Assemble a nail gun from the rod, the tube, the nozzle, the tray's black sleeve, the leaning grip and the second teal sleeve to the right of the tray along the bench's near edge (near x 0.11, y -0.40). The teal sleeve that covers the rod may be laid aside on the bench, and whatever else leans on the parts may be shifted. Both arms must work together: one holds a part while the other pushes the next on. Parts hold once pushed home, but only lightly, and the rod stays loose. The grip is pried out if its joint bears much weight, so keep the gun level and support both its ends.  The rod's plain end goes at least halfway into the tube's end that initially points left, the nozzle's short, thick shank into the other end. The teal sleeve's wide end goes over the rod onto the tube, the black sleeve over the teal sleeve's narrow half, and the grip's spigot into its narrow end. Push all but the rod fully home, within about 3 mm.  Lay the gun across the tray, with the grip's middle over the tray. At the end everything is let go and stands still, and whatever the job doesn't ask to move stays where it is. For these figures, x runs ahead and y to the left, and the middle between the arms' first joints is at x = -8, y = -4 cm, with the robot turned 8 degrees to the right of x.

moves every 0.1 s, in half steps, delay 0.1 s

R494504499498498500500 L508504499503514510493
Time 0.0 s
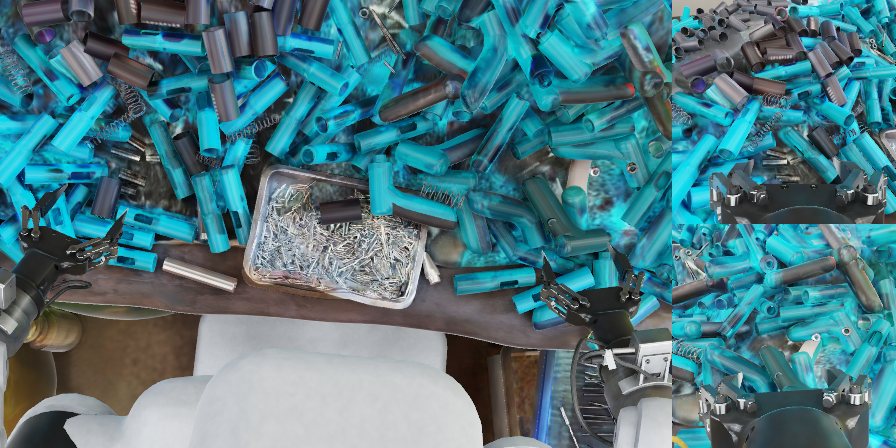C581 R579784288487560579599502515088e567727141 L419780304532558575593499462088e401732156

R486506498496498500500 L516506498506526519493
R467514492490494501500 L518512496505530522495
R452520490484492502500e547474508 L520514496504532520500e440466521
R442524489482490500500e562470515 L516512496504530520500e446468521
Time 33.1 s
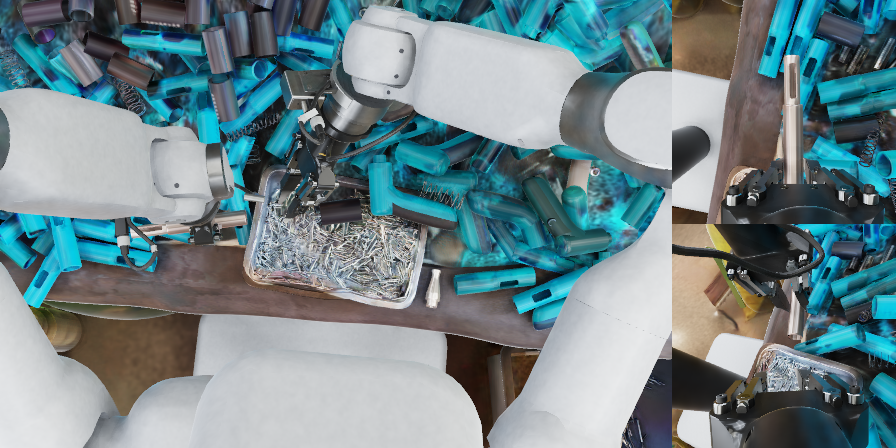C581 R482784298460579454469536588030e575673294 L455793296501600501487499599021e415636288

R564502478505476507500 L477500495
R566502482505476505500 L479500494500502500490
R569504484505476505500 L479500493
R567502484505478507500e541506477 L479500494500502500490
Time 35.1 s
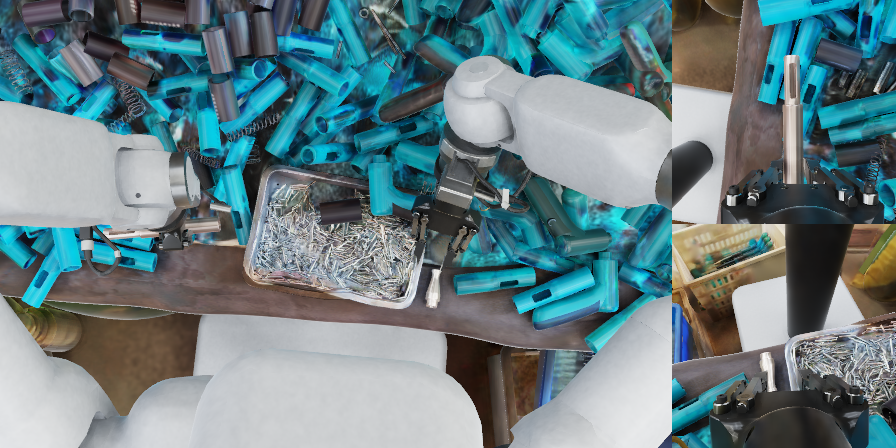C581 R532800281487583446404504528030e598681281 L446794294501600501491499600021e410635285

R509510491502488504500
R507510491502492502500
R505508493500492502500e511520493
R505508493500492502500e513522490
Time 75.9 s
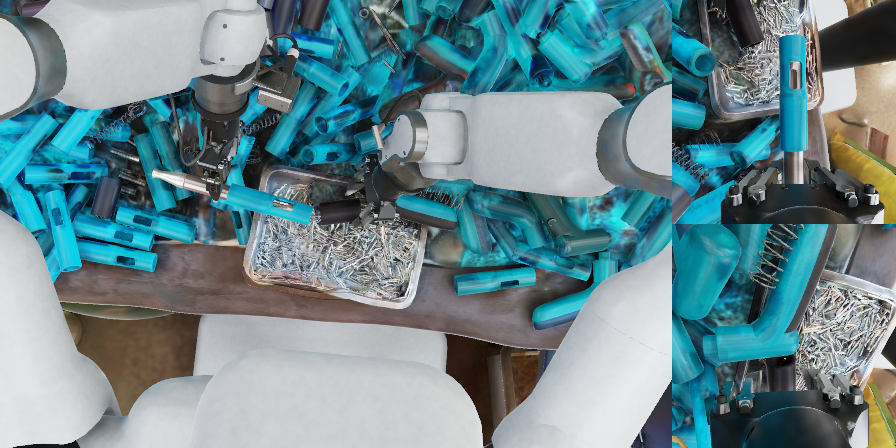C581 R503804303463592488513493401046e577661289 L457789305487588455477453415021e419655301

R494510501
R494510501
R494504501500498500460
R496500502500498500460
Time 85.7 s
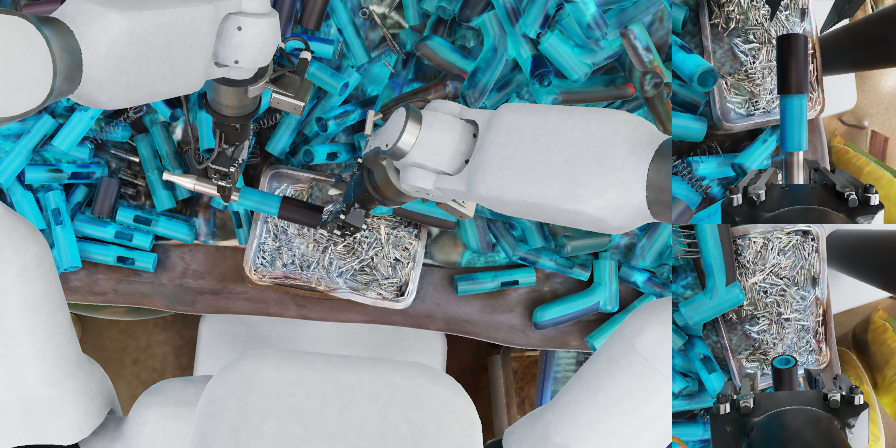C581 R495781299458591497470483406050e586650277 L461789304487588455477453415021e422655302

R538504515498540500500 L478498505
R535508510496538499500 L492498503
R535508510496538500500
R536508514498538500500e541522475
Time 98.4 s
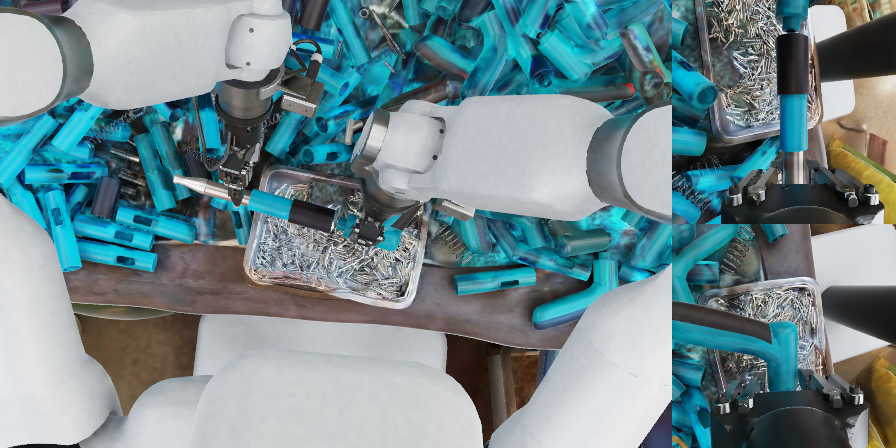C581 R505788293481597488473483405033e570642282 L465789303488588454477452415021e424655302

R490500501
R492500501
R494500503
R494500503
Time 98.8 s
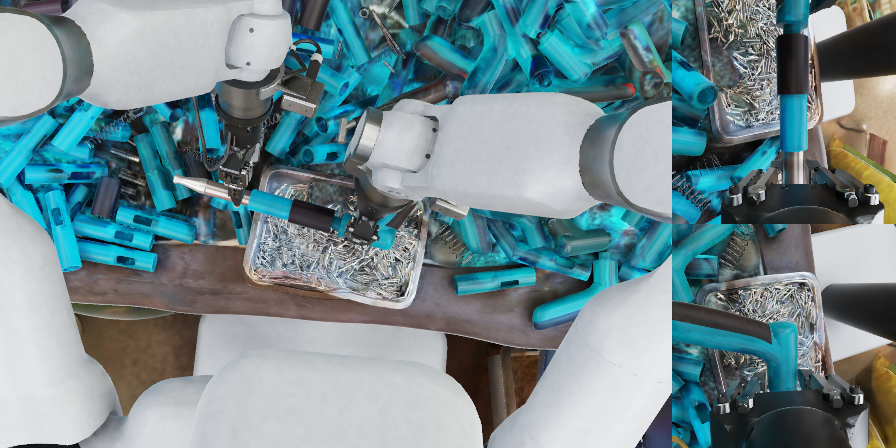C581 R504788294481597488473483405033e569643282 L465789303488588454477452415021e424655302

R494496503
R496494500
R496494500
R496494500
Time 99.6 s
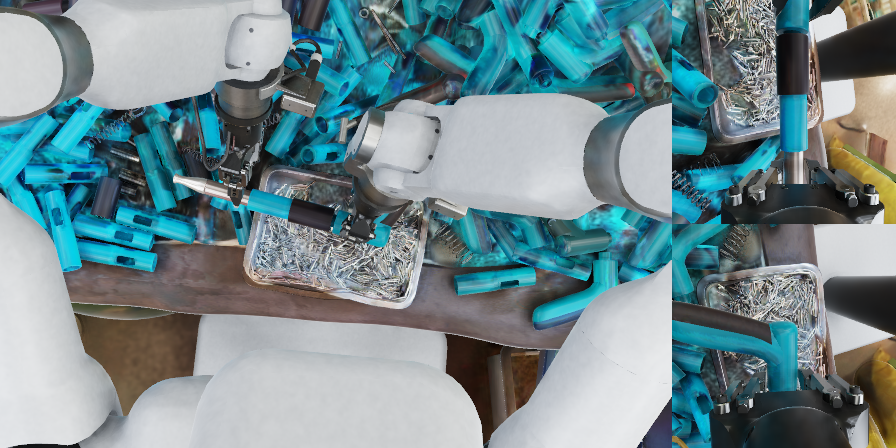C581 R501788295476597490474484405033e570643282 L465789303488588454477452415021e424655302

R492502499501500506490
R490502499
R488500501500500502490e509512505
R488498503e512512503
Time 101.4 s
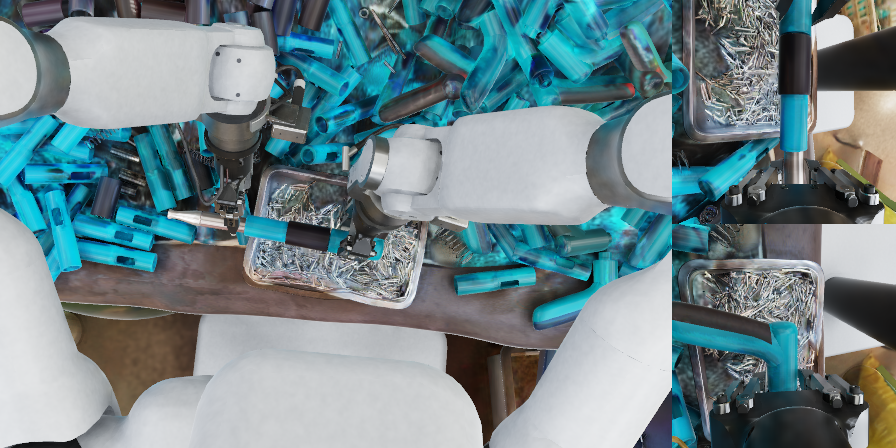C581 R500795288473596488487484402033e573650286 L463795292492588453490453412021e418657302

R487512479500490504490e515528508 L498510466500494500490
R488516487 L500514480
R491520493500496502490 L502520486500496500490e523502505
R493520491 L504522483e527502507
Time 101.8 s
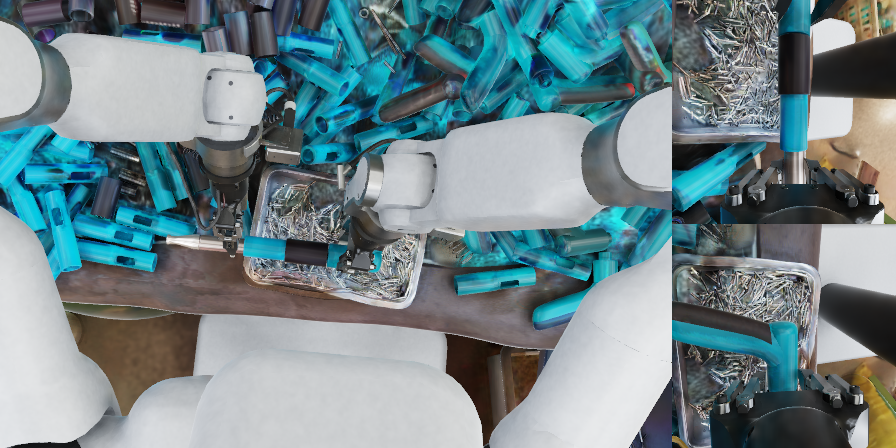C581 R499799285473595486493484402033e573655288 L462799287495588453495453412021e420656302

R491516495e507526509 L503516490
R492508497e513522504 L503510494
R492506499 L503508496
R494508501 L506510497
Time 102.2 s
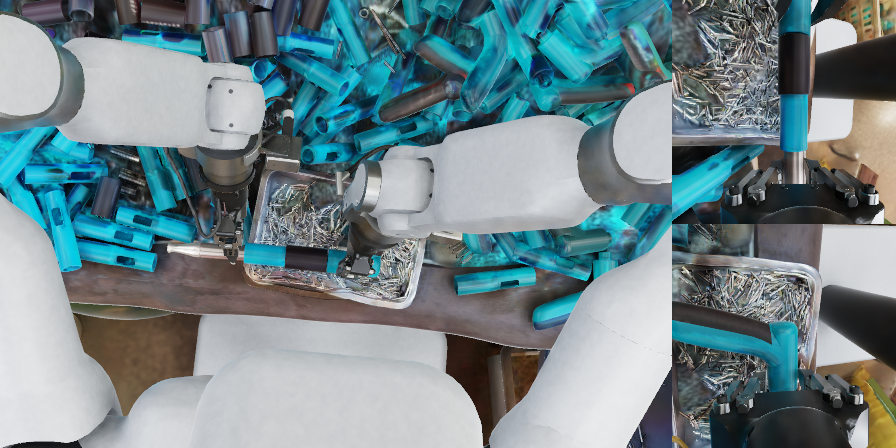C581 R499802283473595485494483402033e574659290 L462802285495588453496453412021e423657303

R494510503 L506512497e519502504
R494510501 L504512498e519502504
R492504503 L504506500
R494504503e510514501 L504506500
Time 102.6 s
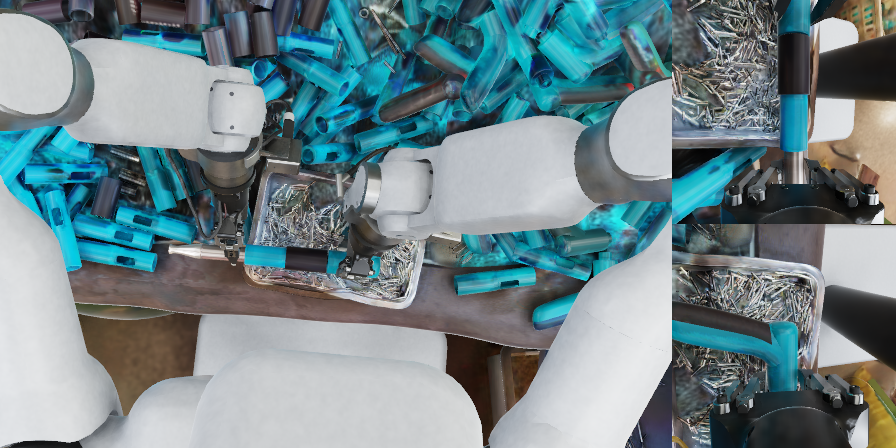C581 R499804283473595485494483402033e574661290 L462804285495588453496453412021e425658304

R494506501e512518503 L506508499
R492504499 L504506498
R494500501 L504502498
R494498501 L506500499
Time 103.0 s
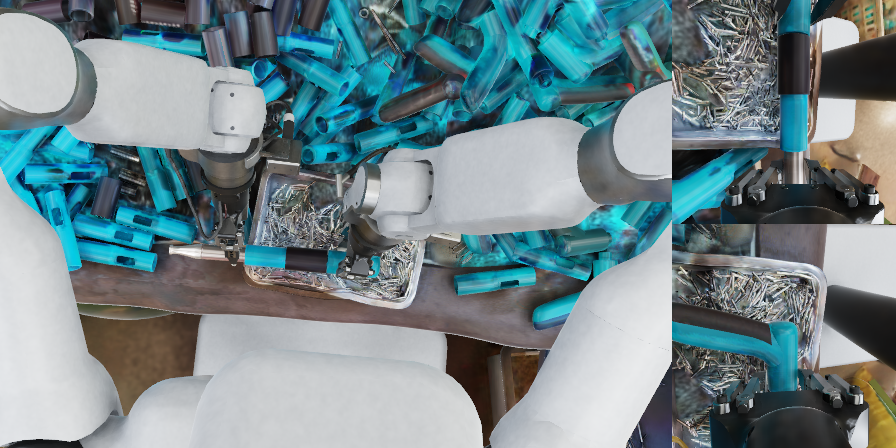C581 R499805283473595485494483402033e575663291 L462805285495588453496453412021e425659304

R494498501 L506500499
R494498501 L506498499
R494498501 L506498497
R494498501 L506498497
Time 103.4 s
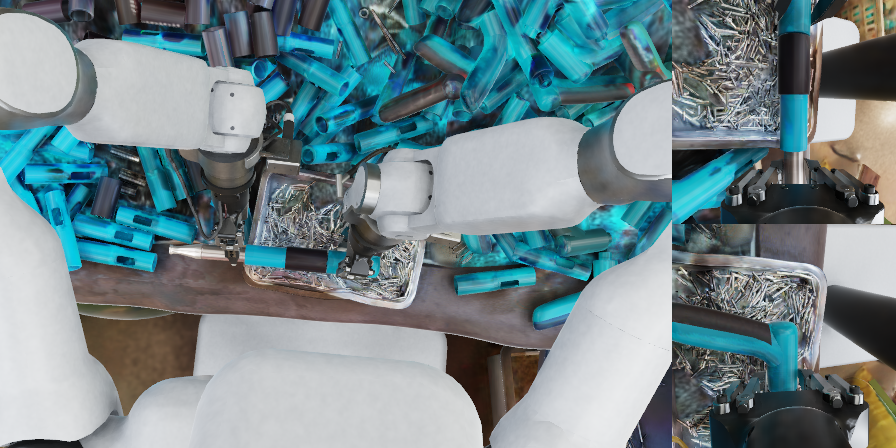C581 R499805283473595485494483402033e575663291 L462805285495588453496453412021e425659304

R494498501 L506498499
R494498501 L506498499
R494498501 L506498497
R494498501500498502518 L506498497500500498516
R494498501500498502518 L506498499500500498516
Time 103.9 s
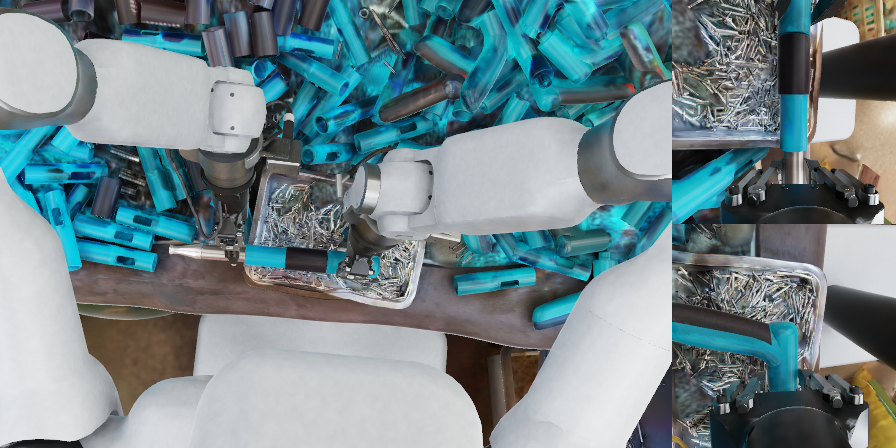C581 R499805283473595485494483402034e575663291 L462805285495588453496452412022e425659304

R496500500500500502515 L504500500500500498514
R504502498500500498505 L494502501
R504502498 L494502501
L496502500
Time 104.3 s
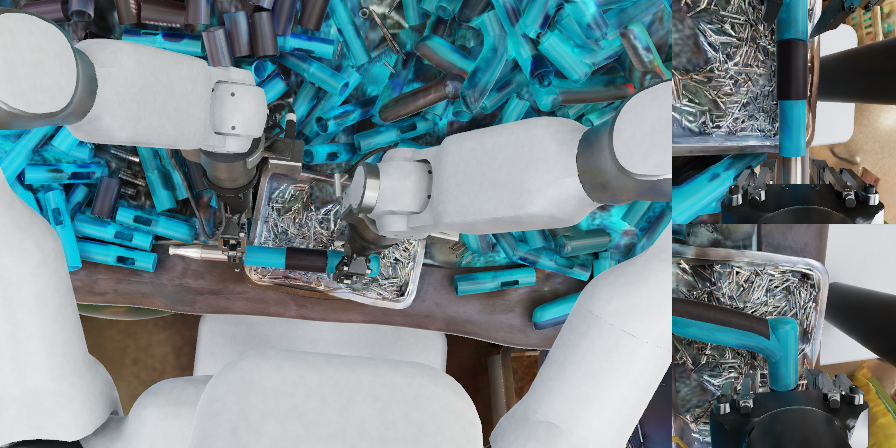C581 R498805284472595486494484402050e575663291 L463805285496588452496452412036e425659304

hold
R511474505 L497478512
R517448508 L499456522
R534434514 L486442530
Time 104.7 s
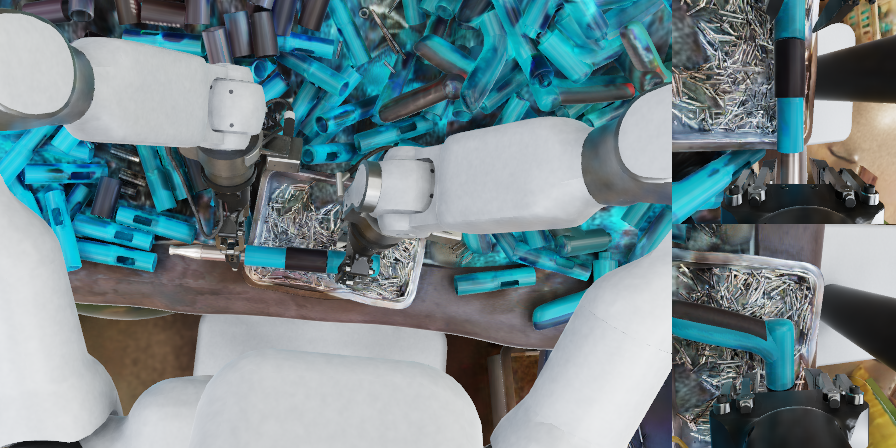C581 R499802284473595485494483402050e577660288 L463802285496587452496452413036e424657303

R548432510 L469436526
R566434512 L452434518
R576436509 L443434511
R580436508 L437434510
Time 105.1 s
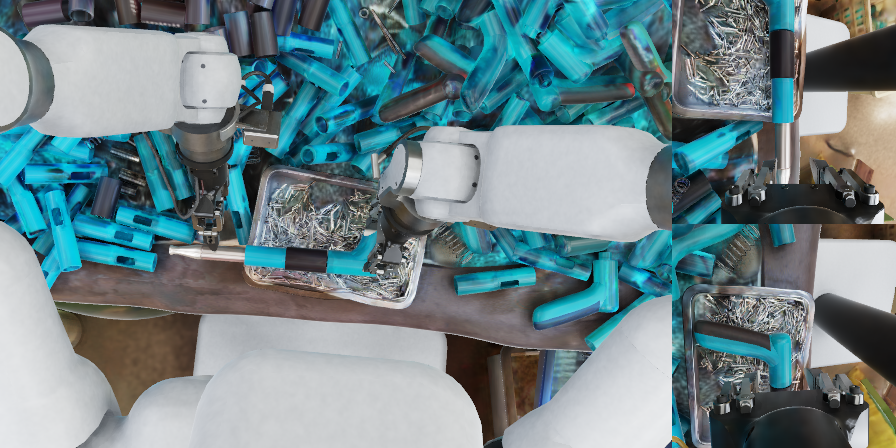C581 R510788286473595485495483402050e586649276 L455789290496588452495452412036e419647296

R578436509 L436434508
R543462509 L465462506
R511488505 L490488503e503486490
R500500498 Le510496501
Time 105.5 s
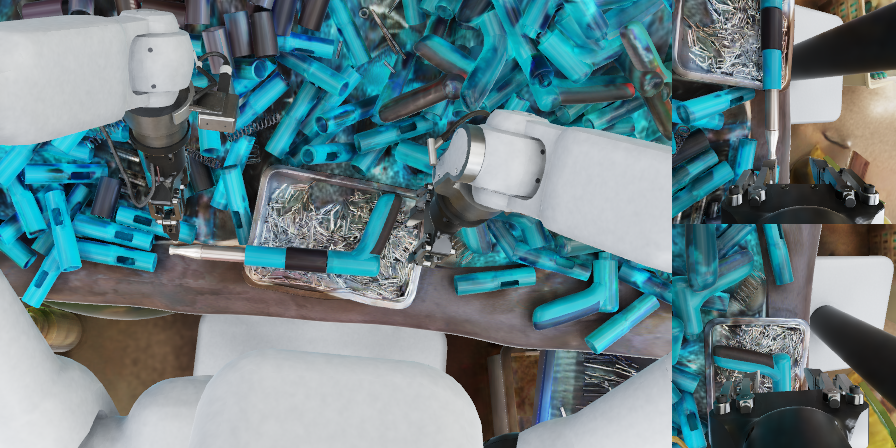C581 R522778287473595486494484402050e594642263 L446779291496588453496452412036e412639289

hold
hold
hold
hold
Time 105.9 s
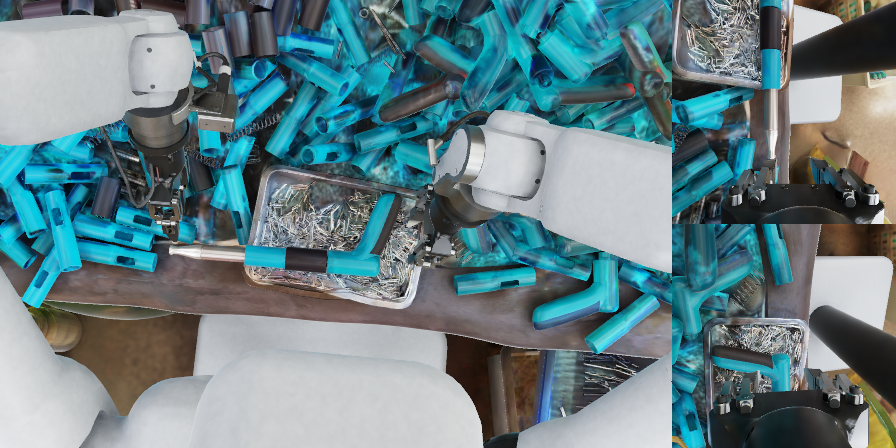C581 R522778287473595486494483402050e594642263 L446779291496588453496452412036e413638289

hold
hold
hold
hold
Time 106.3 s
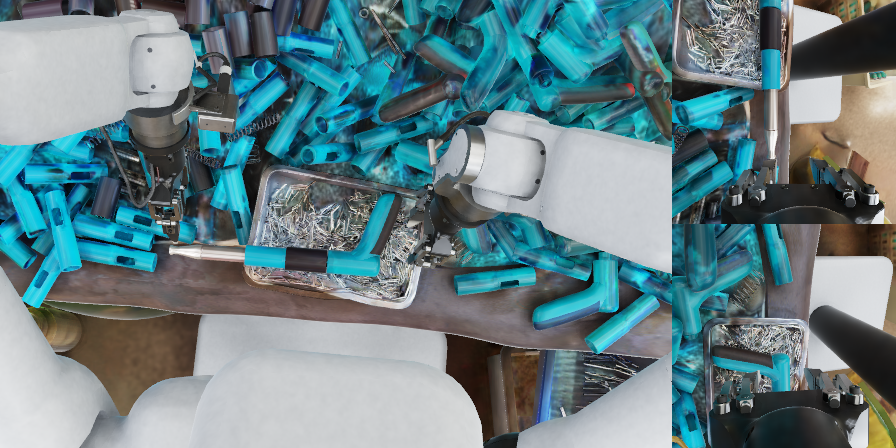C581 R522778287473595486494483402050e594642263 L446779291496588453496452412036e413638289

hold
hold
hold
hold
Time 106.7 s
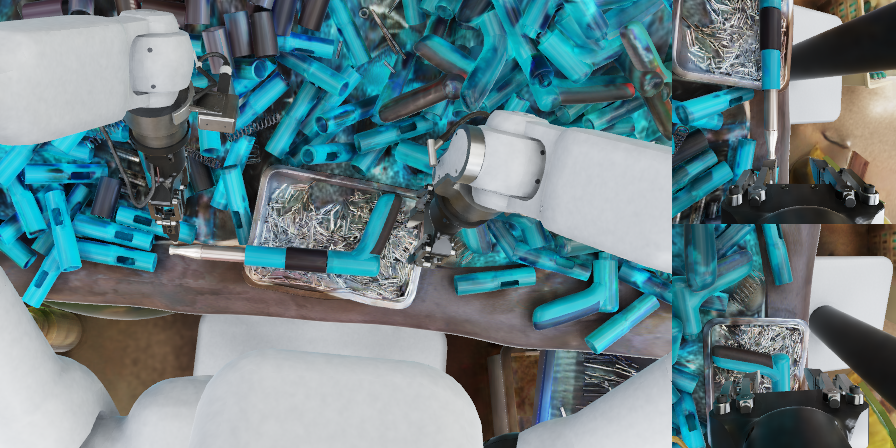C581 R522778287473595486494483402050e594642263 L446779291496588453496452412036e413638288

hold
hold
hold
hold
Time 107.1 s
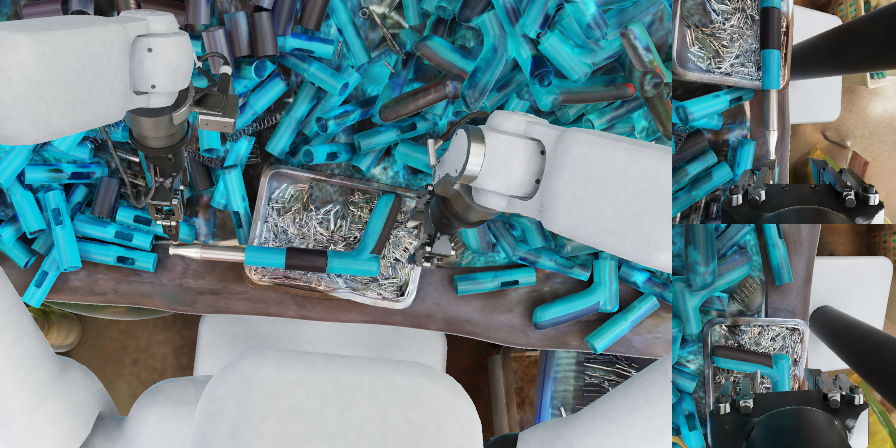C581 R522778287473595486494483402050e594642263 L446779291496588453496452412036e413638288

done
